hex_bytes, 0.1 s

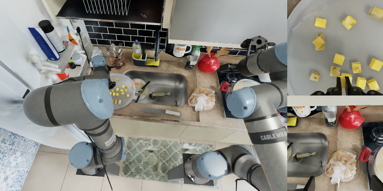R 407 539 447, 3 87 50, 100 2 -8, 88. L -248 916 584, -3 100 3, 99 3 12, 10. Camera 970, 1 86 51, 100 -1 0

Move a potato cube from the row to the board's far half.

80080080080080080000084A83985A7EE7E2800FFF
